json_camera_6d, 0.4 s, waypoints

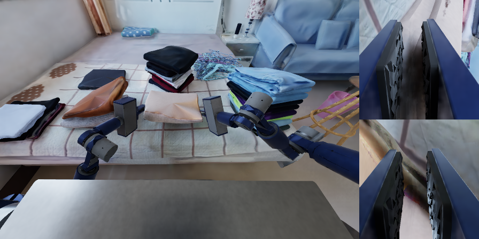R 125 -39 615, -17 -16 97, 26 94 20, 11. L -192 -65 621, 29 -40 87, 13 -88 -45, 9. Base. Camera 539, 2 -65 -76
{"right": {"position": [0.125, -0.039, 0.615], "rotation": [0.950, -0.291, 0.114, 0.264, 0.943, 0.203], "gripper": 0.011}, "left": {"position": [-0.192, -0.065, 0.621], "rotation": [-0.948, -0.245, 0.201, 0.133, -0.882, -0.452], "gripper": 0.009}, "base": [0.000, 0.000, 0.000]}

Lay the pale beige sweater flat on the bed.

{"right": {"position": [0.125, -0.027, 0.629], "rotation": [0.950, -0.289, 0.117, 0.263, 0.944, 0.200], "gripper": 0.010}, "left": {"position": [-0.193, -0.052, 0.635], "rotation": [-0.948, -0.248, 0.202, 0.135, -0.883, -0.450], "gripper": 0.009}, "base": [0.000, 0.000, 0.000]}
